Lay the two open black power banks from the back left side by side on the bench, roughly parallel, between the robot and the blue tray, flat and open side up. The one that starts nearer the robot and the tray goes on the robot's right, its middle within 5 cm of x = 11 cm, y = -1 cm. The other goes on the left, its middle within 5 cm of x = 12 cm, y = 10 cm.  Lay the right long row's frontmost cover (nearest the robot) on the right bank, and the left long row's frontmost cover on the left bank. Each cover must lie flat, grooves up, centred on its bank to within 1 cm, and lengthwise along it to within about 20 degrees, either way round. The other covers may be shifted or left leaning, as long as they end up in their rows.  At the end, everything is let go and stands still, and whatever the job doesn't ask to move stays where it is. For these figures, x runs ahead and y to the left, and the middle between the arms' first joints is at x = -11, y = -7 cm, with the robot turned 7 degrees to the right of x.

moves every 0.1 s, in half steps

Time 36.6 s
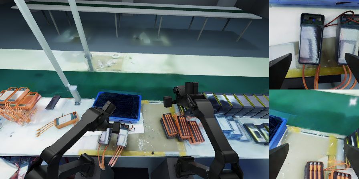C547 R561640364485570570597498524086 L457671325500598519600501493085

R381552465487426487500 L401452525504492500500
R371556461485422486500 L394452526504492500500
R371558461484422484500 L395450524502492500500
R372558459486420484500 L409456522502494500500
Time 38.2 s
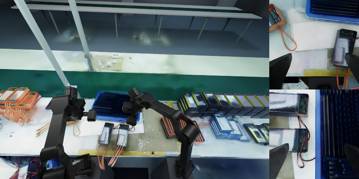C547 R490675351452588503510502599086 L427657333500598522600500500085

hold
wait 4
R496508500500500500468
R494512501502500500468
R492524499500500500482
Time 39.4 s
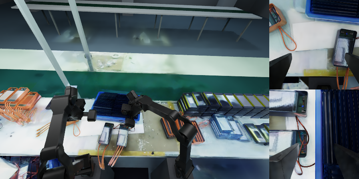C547 R488681351452588504510502599054 L427657333500598521600500500085

R498520498
R500518498
R500514500
R501512508
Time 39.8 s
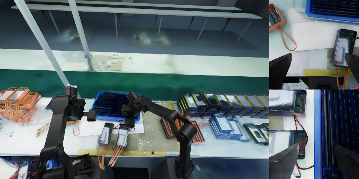C547 R487683352451587505511500599054 L427657333500598521600500500085

R504510515
R504508523
R503510525
R504498521
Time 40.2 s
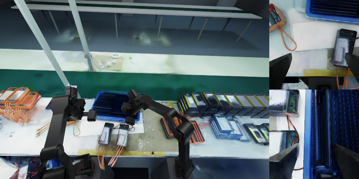C547 R488684356451587505511501599054 L427657333500598521600500500085

R503486512
R500482498500498498466
R497480488500498500466
R499492490500498500480
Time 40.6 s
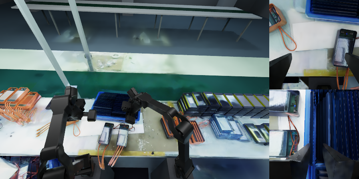C547 R488681356452588503510502600017 L427657333500598521600500500085

R500498496
hold
hold
hold
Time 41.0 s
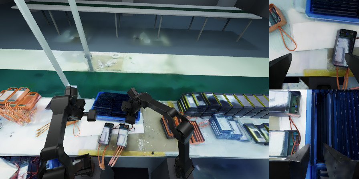C547 R488681356452588503510502600020 L427657333500598521600500500085

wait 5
R500506498
R500512496
R499516494500500500493
R499518494500500500493
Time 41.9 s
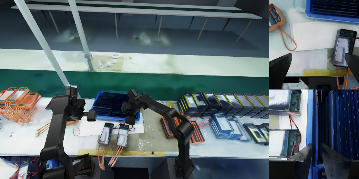C547 R488683355452588503509501600013 L427657333500598521600500500085

R502514502
R501508506
R503508508
R503512508
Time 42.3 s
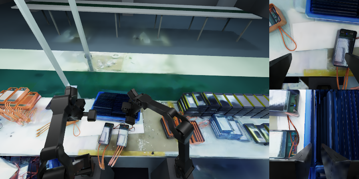C547 R488683356451587504509501600014 L427657333500598521600500500085

R502518504
R502522502
R504528500
R504532498
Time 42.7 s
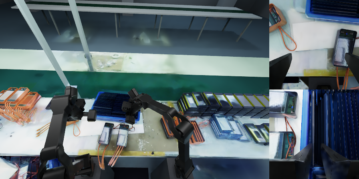C547 R487683358449586505510499600014 L427657333500598521600500500085

R504530496494500495500
R505526494495500493500
R507524495495500493486
R505524492496500496486
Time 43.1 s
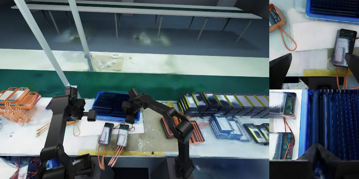C547 R487683358448586506510499600000 L427657333500598521600500500085

R507520493497500494500
R505522492497500494500
R505520492494500495500
R507522491494500495500
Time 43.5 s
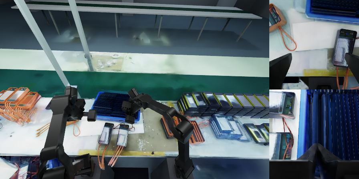C547 R487683359449586506510498600000 L427657333500598521600500500085

R505522492494500495500
R505522492494500495500
R507522493494500495500
R507522491495500493500
R505522491495500493500
R505522492494500495500
R507520493494500495500
R507524493494500495500
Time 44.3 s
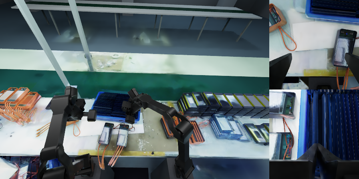C547 R487683359449586506510499600000 L427657333500598521600500500085

R505522492496500496500
R505522491494500495500
R505520492494500495500
R505522492494500495500
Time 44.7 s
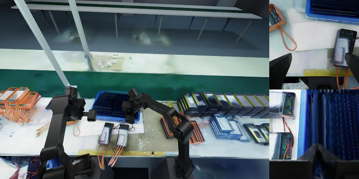C547 R487683359449586506510499600000 L427657333500598521600500500085

R507522493494500495500
R507510495495500493500
R507498495495500493500
R506490497496500496516
R504484498498500498516
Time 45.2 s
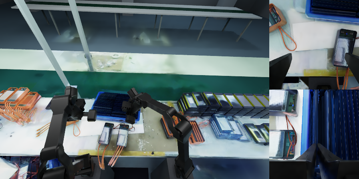C547 R488683358452588503510502600010 L427657333500598521600500500085

R502488500498500498514
R500494500
hold
hold
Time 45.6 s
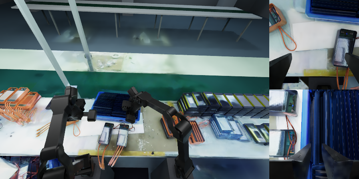C547 R489681358453588503510502599016 L427657333500598521600500500085

hold
hold
hold
R499502490500500500526
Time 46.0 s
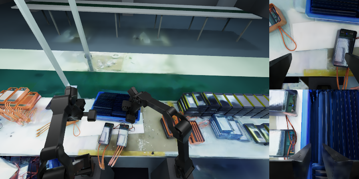C547 R489682358453588503510502599022 L427657333500598521600500500085

R498502480500500500526
R496510479500500500514
R498514486
R499518492
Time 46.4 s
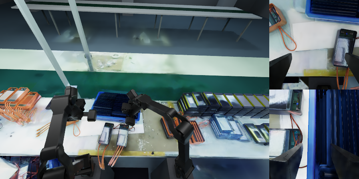C547 R488684354453588502509502600042 L427657333500598521600500500085

R500516498
R499510494
R499502488
R500502482
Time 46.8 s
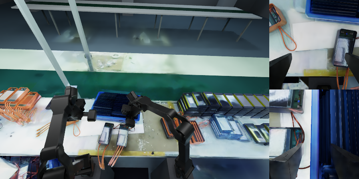C547 R488686352453588503510502600042 L427657333500598521600500500085

R498498480
R498496480
R498494482
R499482492502500500478
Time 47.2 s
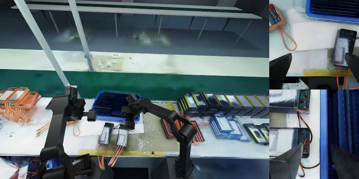C547 R488685349453588503509502600036 L427657333500598521600500500085

R500472502500500500478
R500476518502500502491
R503492530500500502509
R503500528
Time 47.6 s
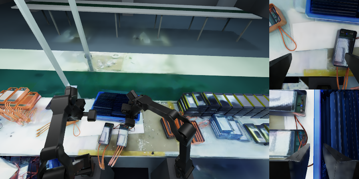C547 R488682352452588503510502599020 L427657333500598521600500500085

R501498524
R499500512
R500500504
hold
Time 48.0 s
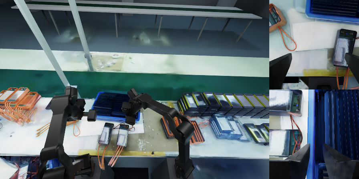C547 R488682355452588503510502599020 L427657333500598521600500500085

hold
hold
R498500502500500500522
R499502506502500500522
R499500506502500500511
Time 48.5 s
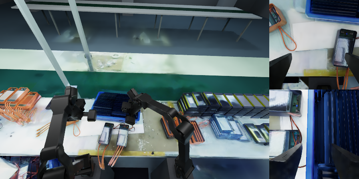C547 R488682355452588503510502599044 L427657333500598521600500500085

hold
R502504500
R502508500
R500514500
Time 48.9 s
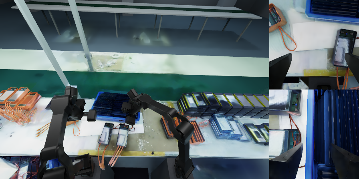C547 R488683355452588503510502600043 L427657333500598521600500500085

R500516500
R500516500
R500512500
R502510500
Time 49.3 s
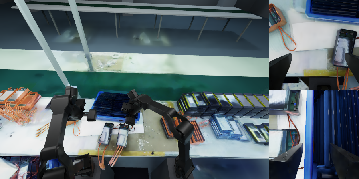C547 R488684355451587504510501600042 L427657333500598521600500500085

R500508498
R502506498
R502508498
R502508498
R502508498
R502508498
R502508498
R502508498
R502508498
R500508498
R502508498
R500506498
R500506500
R502506498
R502508498
R501508492
R502508484
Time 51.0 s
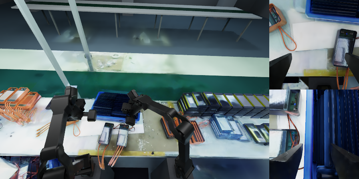C547 R488684355451587505510500600042 L427657333500598521600500500085

R500508478
R499506474
R499508472
R497508472
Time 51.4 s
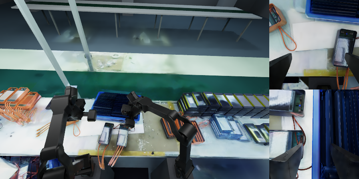C547 R487683352450587506510499600042 L427657333500598521600500500085

R500496482
R503484490
R505486509496500498478
R503490525498500498478
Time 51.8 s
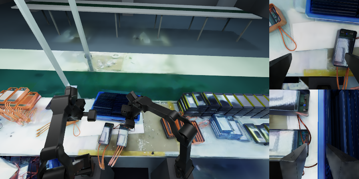C547 R488682351452588503510502600020 L427657333500598521600500500085

R501494528500500500491
R501498524502500500508
R501500512
R501500506
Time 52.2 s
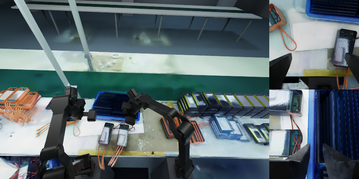C547 R488681355452588503510502600019 L427657333500598521600500500085

hold
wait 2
R500506500
R500510502
R500516502
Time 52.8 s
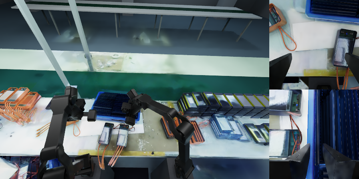C547 R488683355452588503510502600019 L427657333500598521600500500085

R502516502
R502514504500500500494
R501512508500500500494
R501510508
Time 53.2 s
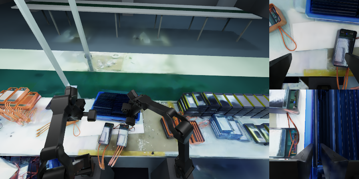C547 R488686356453588503510502600012 L427657333500598521600500500085

R501508508
R499510506
R500514504
R500516502
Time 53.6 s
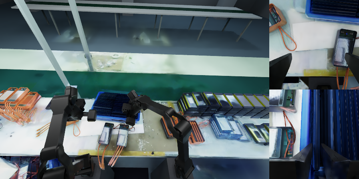C547 R489688357452588503510501600013 L427657333500598521600500500085

R500516502
R500510500
R500504500
R500500500500500500487
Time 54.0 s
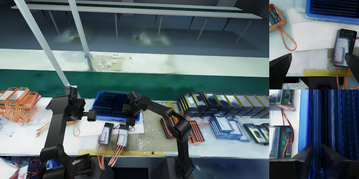C547 R489690357452588503510502600010 L427657333500598521600500500085

R498500500500500500487
R500500500500500500494
R500500500500500500495
R502500500500500500495
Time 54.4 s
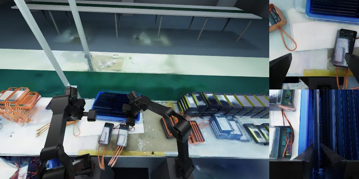C547 R489690357452588503509502600006 L427657333500598521600500500085

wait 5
R500488500
R500476500
R500454500
R500440500
